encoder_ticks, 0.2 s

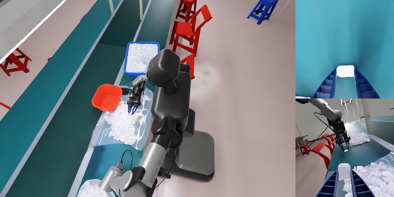R joints -28 -50 58 -82 17 -57 -26, 275 -4 141, 0 100 0, 97 0 -26, 21. L joints -49 93 -90 -96 -90 -38 -17, 251 469 0, 0 0 -100, -100 -1 0, 30. Camera 31 498 1203, 11 -53 -84, -98 -20 0
1724,1478,2703,1116,2236,1397,1757,21,1486,3103,1027,958,1022,1614,1857,30

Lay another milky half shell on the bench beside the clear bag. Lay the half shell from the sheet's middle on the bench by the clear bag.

1724,1478,2703,1116,2236,1397,1757,16,1484,3108,1028,954,1023,1612,1857,44
